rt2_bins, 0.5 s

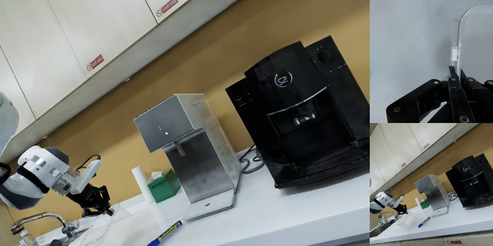R 622 353 129, 40 -18 -90, -90 12 -42, 5. Camera 31 -296 272, 93 36 3, 33 -82 -46

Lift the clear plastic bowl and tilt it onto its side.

0 122 168 139 111 66 103 255
